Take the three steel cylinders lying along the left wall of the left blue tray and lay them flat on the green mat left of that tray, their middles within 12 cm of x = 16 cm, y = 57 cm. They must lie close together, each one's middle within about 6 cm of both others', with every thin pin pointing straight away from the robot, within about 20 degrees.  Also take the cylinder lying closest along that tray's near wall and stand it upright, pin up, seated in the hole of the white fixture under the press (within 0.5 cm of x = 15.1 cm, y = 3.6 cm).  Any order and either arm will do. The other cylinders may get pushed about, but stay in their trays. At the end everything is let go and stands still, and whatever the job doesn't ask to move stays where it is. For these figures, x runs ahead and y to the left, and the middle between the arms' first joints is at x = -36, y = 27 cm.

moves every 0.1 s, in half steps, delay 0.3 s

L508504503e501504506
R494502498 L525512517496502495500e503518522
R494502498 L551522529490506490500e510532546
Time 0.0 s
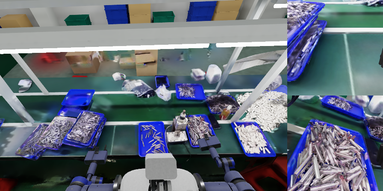C548 R620778390500536593595472510082e644783244 L403780364497537593600500503082e409772212

R497500498 L578528543487508487500e515544565
R497500498 L602530551487510485500e518550585
R496502499 L623526557484514485500e523552601
L638518557480516487500e526552619
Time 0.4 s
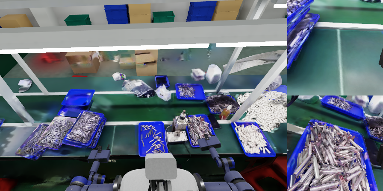C548 R620778390500536593595472510082e644783244 L410785367502542591600493501082e410776217

L649506553479520491500e528544630
L652494545480522497500e529534639
L645488534480522502500e529524642
L636476527483524509500e530512645
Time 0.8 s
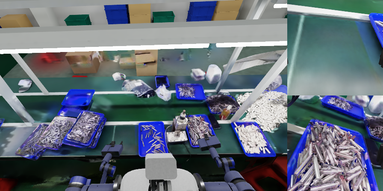C548 R620778390500536593595472511082e644783244 L438791377517555582598481493082e416786239

L616468520485522516500e529500642
L594464512490518520500e529490632
L574464506491514521500e526482616
L553466503493512522500e523478601
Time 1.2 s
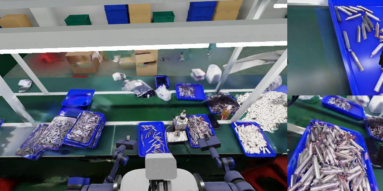C548 R620778390500536593595472511082e644783244 L469790382528569567596481479082e422790268

L536468503497508520500e519478583
L520476503499504517500e513482558
L509486505500504510500e506488535
L504492505e502496514
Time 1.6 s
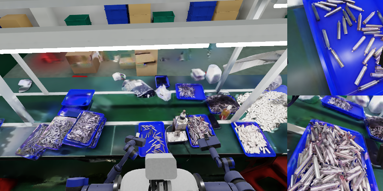C548 R620778390500536593595472511082e644783244 L484784382524578558595493471082e428787290

L499496504
L496498505
L496498505
L499498504
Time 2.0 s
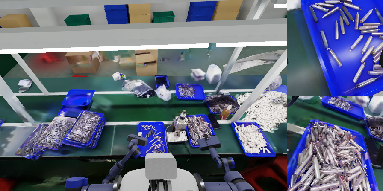C548 R620778390500536593595472511082e644783244 L487781382520580557595498468082e430785298

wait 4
L502508504497496500500e504498505
L507534511486488499500e510492520
L512564520471478498500e516484538
L513582523461470498500e524474551
L511586519457462500500e529468558
L507582513455458503500e529464561
L504572505456458504500e530460559
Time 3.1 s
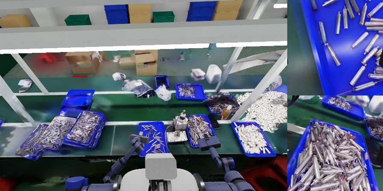C548 R620778390500536593595472511082e644783244 L489791385514587546598494481082e432783303

L500556497461460505500e526464548
L499542492469468507500e519470538
L499520494484482505500e511482521
L500504500494494501500e504494508
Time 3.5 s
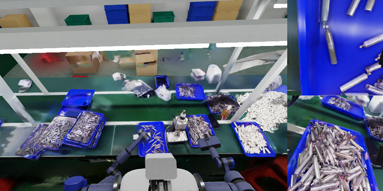C548 R620778390500536593595472511082e644783244 L490809386502599517599495516082e437776314

hold
hold
hold
hold
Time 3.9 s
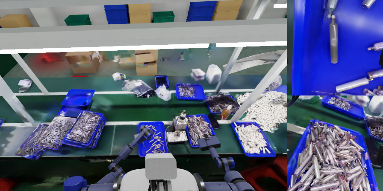C548 R620778390500536593595472511082e644783244 L490813386498600506596500528082e440772319

L500504500500500500460
L500508500500500500460
L500510500500498500460
L498512499500498500467
L500512497500500500480
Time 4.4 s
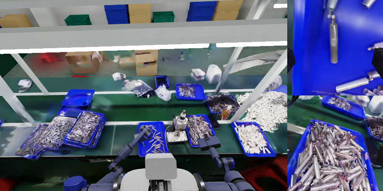C548 R620778390500536593595472511082e644783244 L490813386498600506596500528061e440772319

L500510500500500500492
L500518500
L500526500
L500528500
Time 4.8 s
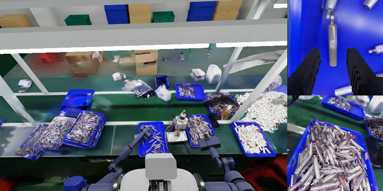C548 R620778390500536593595472511082e644783244 L490815386499600506596500528022e440773318

L500516500
L498516499
L500524500
L500516500
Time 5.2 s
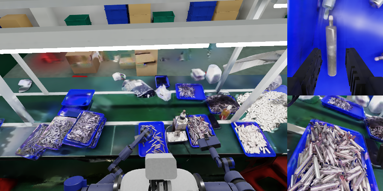C548 R620778390500536593595472511082e644783244 L490819386499600506596500529021e439773317

L500508500
L500508500e491500505
L498506499e491500505
hold
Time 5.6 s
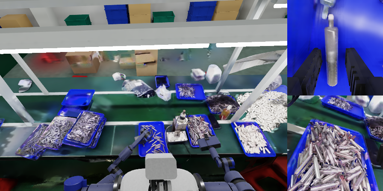C548 R620778390500536593595472511082e644783244 L490823386498600506596500529021e439774317

L500500500500500500479
L500500500500500500479
L500500500500500500491
L500500500500500500490
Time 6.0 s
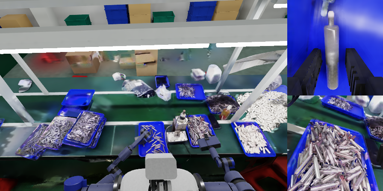C548 R620778390500536593595472511082e644783244 L490824385498600506596500529010e437774317

L500500500500500500490
L500488500
L502476501
L502472501
L502472501
L502474501
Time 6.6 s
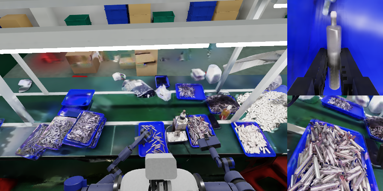C548 R620778390500536593595472511082e644783244 L490823385498600505596500528010e438774317

L500478500
L500478500
L502474501
L502472501
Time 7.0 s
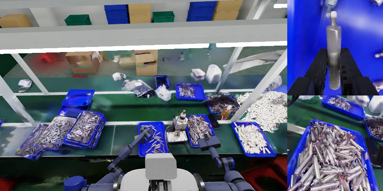C548 R620778390500536593595472511082e644783244 L490818385498600505596500528010e438773319

L502472501
L502472501
L502478501
L500492500
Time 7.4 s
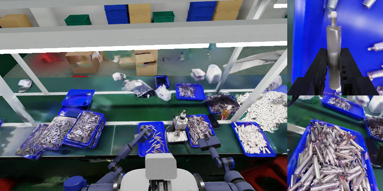C548 R620778390500536593595472511082e644783244 L490812386498600505596500528010e439772320

hold
hold
hold
L489504504e494502501
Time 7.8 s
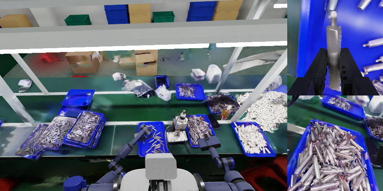C548 R620778390500536593595472511082e644783244 L490809386498600506596500528010e439771321

L456516514496506502491e476506504
L414530527492514501490e453510509
L377540534490516500490e434512510
L352540537489518501490e421512510
L343538535490520500490e418510507
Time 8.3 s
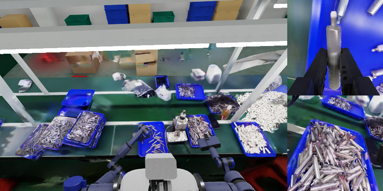C548 R620778390500536593595472511082e644783244 L484811388498600504597501524010e436772322

L347530531492518497490e419508503
L360522523494516498490e426504501
L392514515497512498490e442502500
L433508508498506499490e466500499
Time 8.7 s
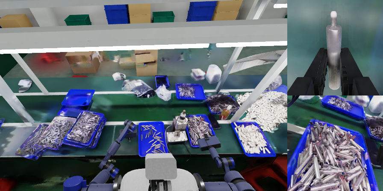C548 R620778390500536593595472511082e644783244 L453819395499600496600502508010e420774323

L473504502e487500500
hold
hold
hold
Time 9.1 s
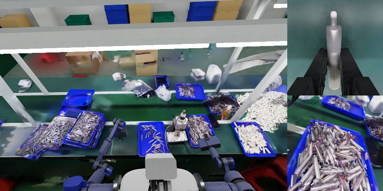C548 R620778390500536593595472511082e644783244 L433822398500600494600500501010e410775323

hold
L500508500
L500518500
L500516500
L500510500
L500510500
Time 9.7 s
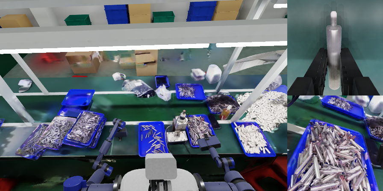C548 R620778390500536593595472511082e644783244 L434823399500600494600500501010e409775323

L500508500
L500504500
L500502500500500500514
L500500500500500500505
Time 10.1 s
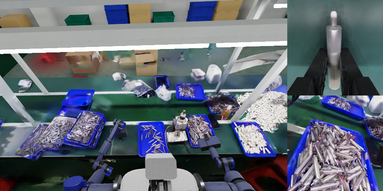C548 R620778390500536593595472511082e644783244 L434825399500600494600500501010e409775323

hold
hold
hold
hold
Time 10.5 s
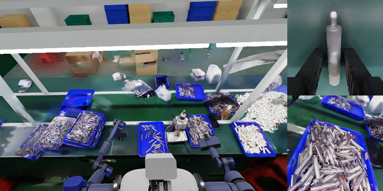C548 R620778390500536593595472511082e644783244 L434825399500600494600500501017e409775323

hold
L500488500
L501478498
L500472500
L500472500
L500480500
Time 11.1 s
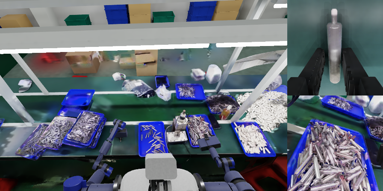C548 R620778390500536593595472511082e644783244 L433824398500600494600500501015e409775323

L502488501500500500505
L500492500
L500494500
hold
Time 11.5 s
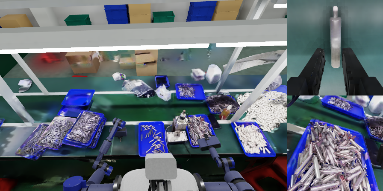C548 R620778390500536593595472511082e644783244 L433820398500600494600501500016e409774324

hold
hold
L515500509e508496506
L556498536504498498500e530482523
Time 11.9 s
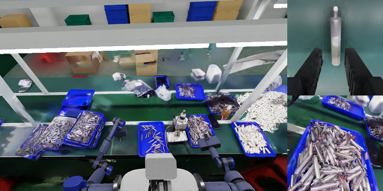C548 R620778390500536593595472511082e644783244 L433819398499600494600501500019e410773325

L605494564511496499500e555466540
L641486579516496499500e576450552
L657476584518496499500e589436554
L654466579520494500500e590430550
L637462568519494502500e583430539
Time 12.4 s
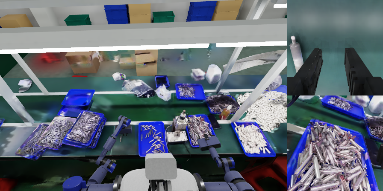C548 R620778390500536593595472511082e644783244 L449818407500600499600500503019e418768330

L604466553517496501500e566442526
L561476532512498501500e540466513
L524488511e516486505
L504496501
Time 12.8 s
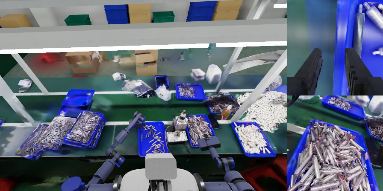C548 R620778390500536593595472511082e644783244 L480812423500599513600499508019e435755340

hold
hold
hold
hold
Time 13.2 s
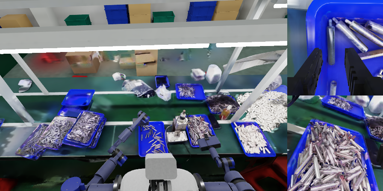C548 R620778390500536593595472511082e644783244 L485810425499599516600499509019e440752341

L498512499500500500480
L496524495500500500480
L496526492500500500492
L496528492
L496526492
L496524492
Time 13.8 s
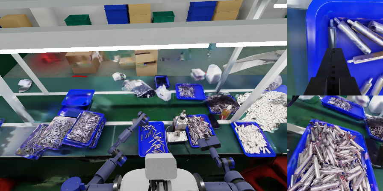C548 R620778390500536593595472511082e644783244 L485812425499599516600500509000e439753340

L496520495
L498516499
L500514500
L500510500
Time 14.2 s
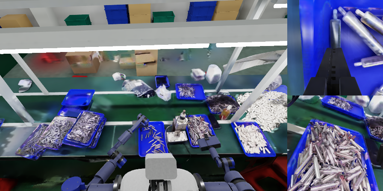C548 R620778390500536593595472511082e644783244 L484818424499599516600500509000e439755339

L500508500
L507502501
L512498501
L508500499
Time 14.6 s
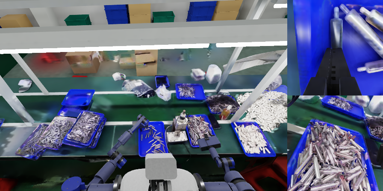C548 R620778390500536593595472511082e644783244 L484820424499599516600499509000e439756338

L508500499
L513498500
L510500500
L509500502
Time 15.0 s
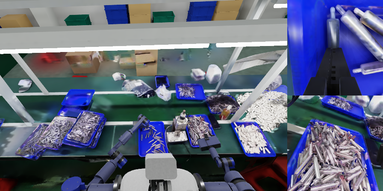C548 R620778390500536593595472511082e644783244 L485820424499599516600500509000e440755338

L509498502
L510498500
L507500501
L504494501
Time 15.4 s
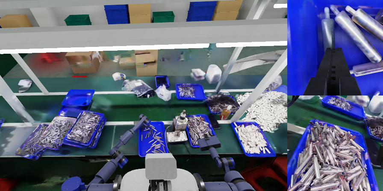C548 R620778390500536593595472511082e644783244 L487820424499599516600500509000e442753339

L503488500
L498492499500498500519e487498507
L494494498500498500519e482500507
L490496500500500500511
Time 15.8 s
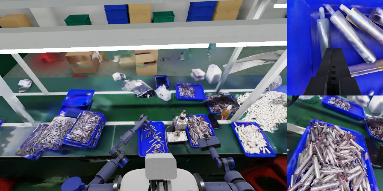C548 R620778390500536593595472511082e644783244 L488820424499599516600500509000e442753339

L493498499
L493498499
L496498499
hold
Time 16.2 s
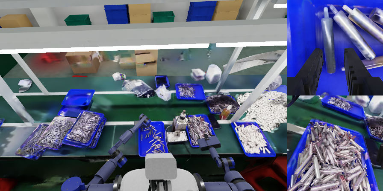C548 R620778390500536593595472511082e644783244 L488818424499599516600500510018e440753340

hold
hold
L500508503500494500500
L499516507500488500500
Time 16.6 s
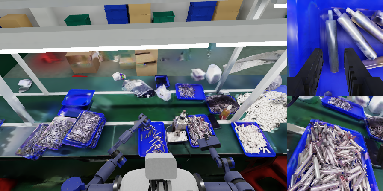C548 R620778390500536593595472511082e644783244 L487817424499599517600500510018e439753340

L499522504500492500500
L501526498
L503518500
L504510501
L503504500
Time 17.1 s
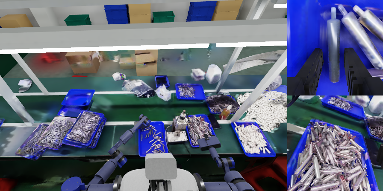C548 R620778390500536593595472511082e644783244 L487821424498599516599499515018e441753340

hold
L502502501500500500481
L502502501500500500481
L498502499500500500490
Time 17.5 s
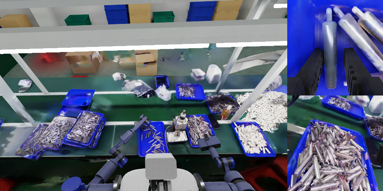C548 R620778390500536593595472511082e644783244 L487822425498599516599500515018e442752340

L500500500500500500490
L500500500500500500490
L501488498
L500478500
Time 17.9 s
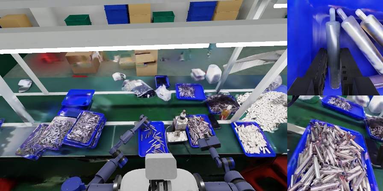C548 R620778390500536593595472511082e644783244 L488822425498599517599499515010e442752340

L500472500
L500470500
L502472501
L502480501
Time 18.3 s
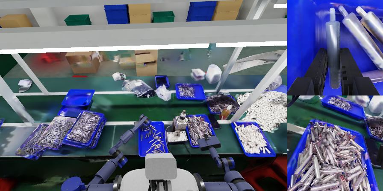C548 R620778390500536593595472511082e644783244 L487821424498599516599500515010e441752340

L503478500
L500474500
L502472501
L502472501
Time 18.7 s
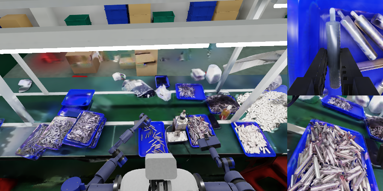C548 R620778390500536593595472511082e644783244 L488815424498599516599500515010e441751341

L502470501e490488513
L500478500e490490510
L499490502
hold
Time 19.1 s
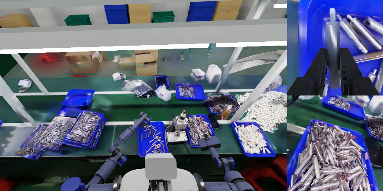C548 R620778390500536593595472511082e644783244 L488810424498599516599500515010e440750342

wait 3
L495504496e494506498
L479514488498504499490e479522491
L456526478497506498490e459542481
L432536467497506498490e439558471
